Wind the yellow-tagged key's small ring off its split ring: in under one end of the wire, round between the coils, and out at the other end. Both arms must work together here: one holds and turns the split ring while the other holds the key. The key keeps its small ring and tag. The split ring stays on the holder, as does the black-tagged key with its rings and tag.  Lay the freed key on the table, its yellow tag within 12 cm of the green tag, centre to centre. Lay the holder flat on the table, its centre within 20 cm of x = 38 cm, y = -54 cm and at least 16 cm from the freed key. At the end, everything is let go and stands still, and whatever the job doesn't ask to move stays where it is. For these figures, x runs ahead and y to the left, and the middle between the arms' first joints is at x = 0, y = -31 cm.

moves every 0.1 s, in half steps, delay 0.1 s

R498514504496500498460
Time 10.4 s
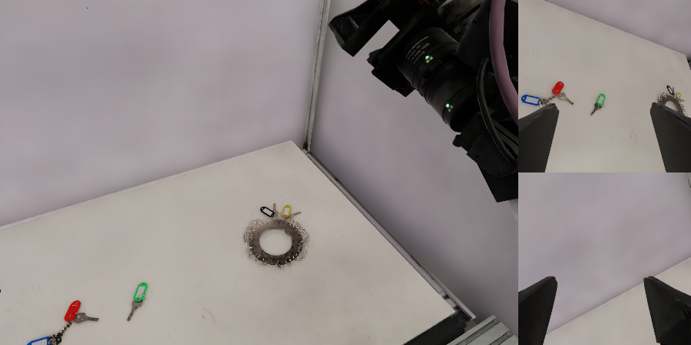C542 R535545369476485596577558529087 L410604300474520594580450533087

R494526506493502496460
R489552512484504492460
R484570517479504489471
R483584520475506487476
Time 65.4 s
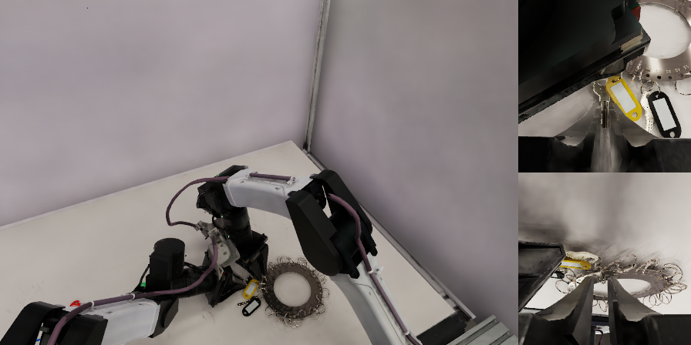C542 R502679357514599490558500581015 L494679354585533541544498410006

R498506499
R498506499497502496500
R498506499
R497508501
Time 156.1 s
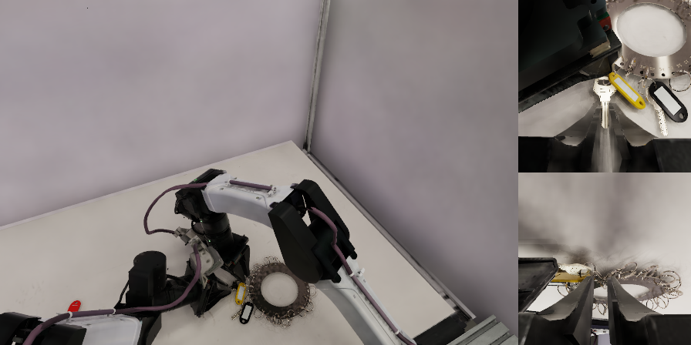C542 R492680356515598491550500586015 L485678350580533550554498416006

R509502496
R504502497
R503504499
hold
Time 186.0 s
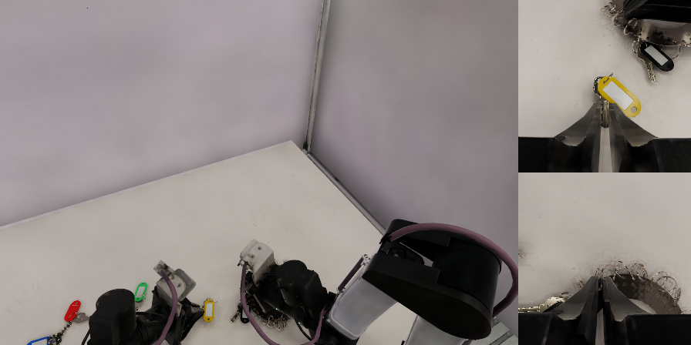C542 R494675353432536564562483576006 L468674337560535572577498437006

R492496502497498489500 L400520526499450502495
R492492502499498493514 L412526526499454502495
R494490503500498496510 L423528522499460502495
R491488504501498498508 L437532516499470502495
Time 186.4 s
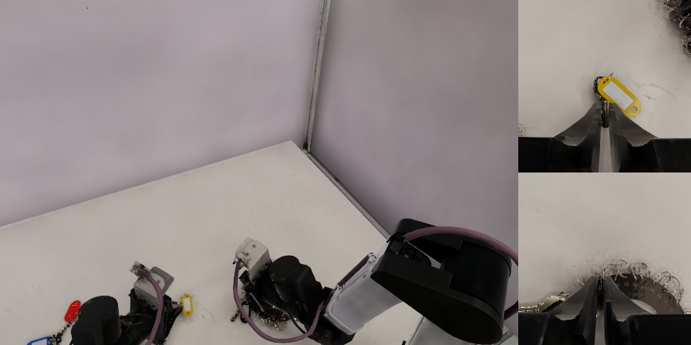C542 R494677353434541562562483577017 L457675340543535583589499454006

R490482506 L445540509497478501495
R490478506 L459542505496486500495
R493480505 L470542500493490501495
R495476502498498499500 L479536500493494501495
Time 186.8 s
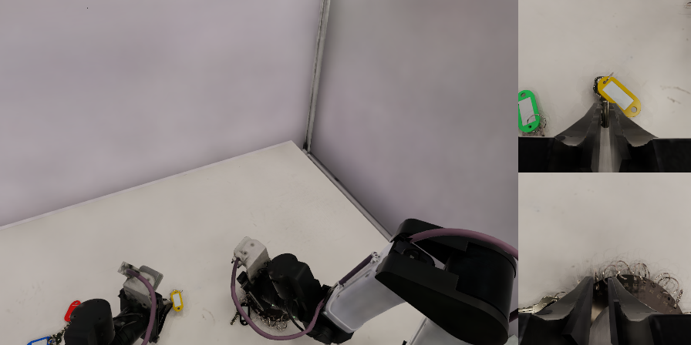C542 R493676353434541562561482577016 L453675341538534586591500459006

R497474501494496494500 L484532500493494501495
R503458499485494490500 L485532499493494501495
R509446496476490485500 L485532499493494501495
R524446490468488479500 L485530499495496502495
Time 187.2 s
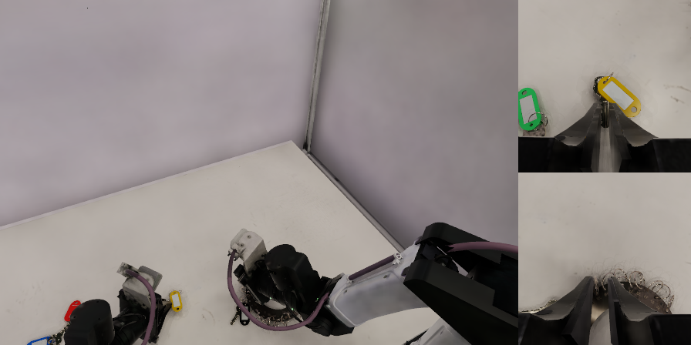C542 R491667354432543560559483579016 L452677341537535586592500461006

R537458486463488471500 L487520500
R549480476457486466500 L493508501
R552496466456484463500
R547512466462486469500
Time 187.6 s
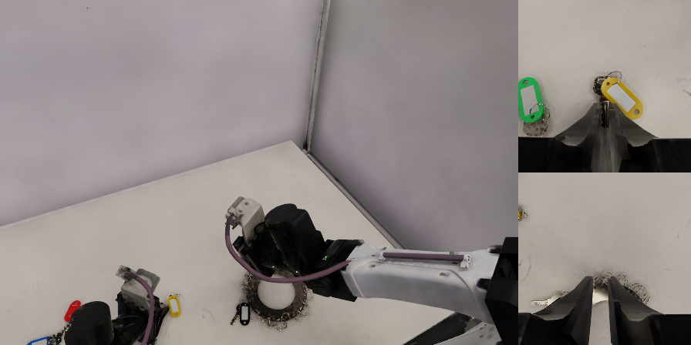C542 R493655355433552553555487582016 L450679341536536586593499462006

R543510466466486475500
R537506470472488481500
R532494478476490485500
R525488484481492490500
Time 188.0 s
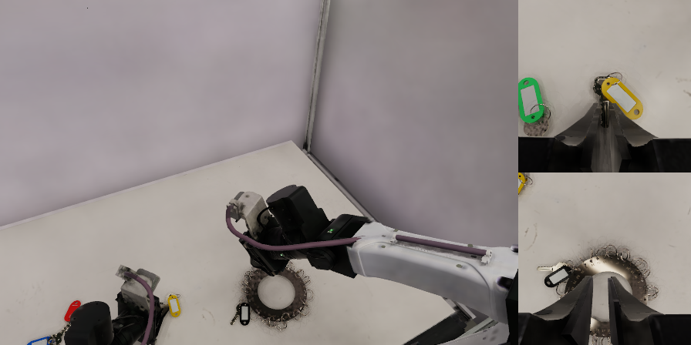C542 R499653352438567540549494587016 L450679341536536586593499462006

R521490486482494491500
R518492487484494492500
R517492489486494492500
R516494491486494492500
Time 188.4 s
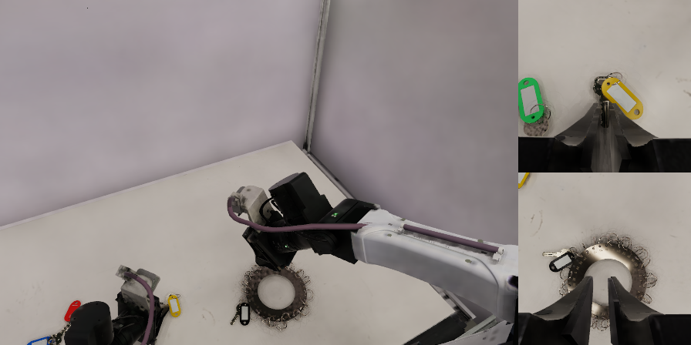C542 R501650351440572535547496588016 L450679341536536586593499462006

R515496492488496493500
R512500495488496496500
R507506495490498497500
R505510498492498498500
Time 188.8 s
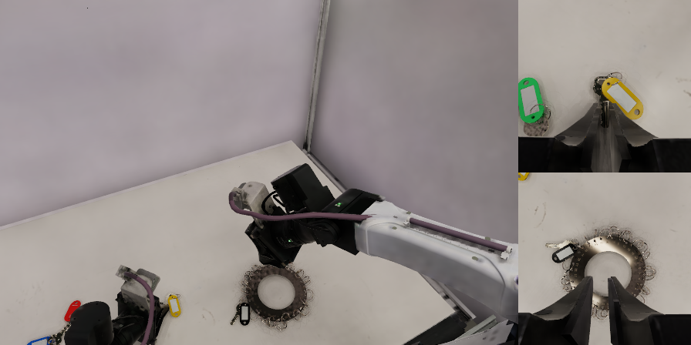C542 R503648350441574532546498589016 L450679341536536586593499462006

R503508499494500499500
R499506502
R499506502
R498506504
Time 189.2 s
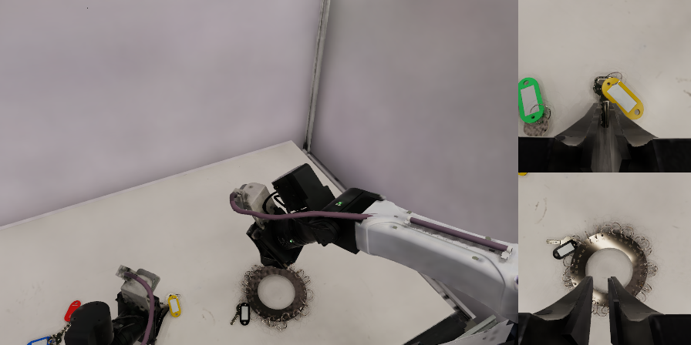C542 R503649350441575531545499589016 L450679341536536586593499462006

R499506502
R499504502
hold
hold
